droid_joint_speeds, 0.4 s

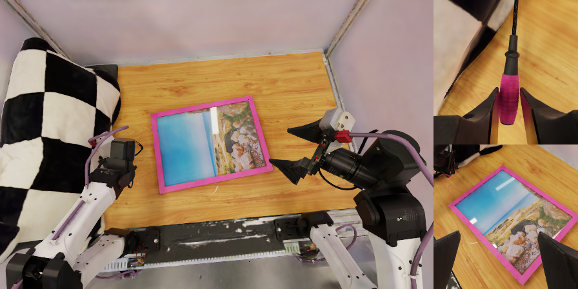R joints 2 44 65 -39 -49 -11, 207 -175 351, 59 78 -21, 78 -62 -7, 89. L joints -12 73 37 -28 -36 -34, 262 333 67, 47 50 -73, 55 -81 -19, 23. Camera 59 -8 844, 32 -2 -95, -8 -100 -1

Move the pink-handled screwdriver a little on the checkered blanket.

[0.00, 0.00, 0.00, 0.00, 0.00, 0.00, 0.00, 0.11, -0.30, -0.23, 0.29, 0.34, 0.83, 1.00]
